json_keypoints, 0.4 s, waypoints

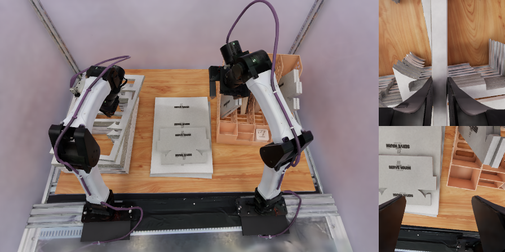R 355 -150 291, 47 11 -88, 3 -99 -11, 84. L 360 308 182, 11 52 -84, 98 -20 1, 13. Camera -139 5 936, 49 -3 -87, -4 -100 2
{"right": {"points": [298.9, -163.5, 396.8, 353.0, -98.7, 297.0, 356.4, -201.5, 285.8]}, "left": {"points": [346.6, 245.3, 283.0, 376.2, 304.8, 181.7, 344.3, 311.3, 181.4]}}

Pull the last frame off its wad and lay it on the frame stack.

{"right": {"points": [298.3, -163.7, 396.6, 352.4, -98.8, 296.8, 355.7, -202.0, 285.5]}, "left": {"points": [346.7, 255.9, 281.8, 368.3, 329.7, 189.2, 348.7, 333.3, 189.6]}}
